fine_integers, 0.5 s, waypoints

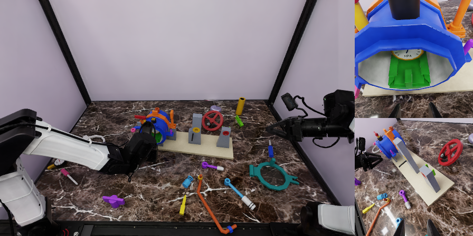R 262 -327 217, 46 76 -47, 67 -64 -38, 24. L 308 106 81, 85 -16 -51, -20 -98 -1, 33. Camera -173 -25 634, 76 3 -65, 2 -100 -2
26164,-32735,21748,-21298,-6358,-9889,2389,30760,10577,8079,26364,-2669,15120,3258

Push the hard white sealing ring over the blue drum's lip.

26138,-32713,21738,-21285,-6366,-9885,2402,28576,11704,8514,26481,-2303,15200,3316
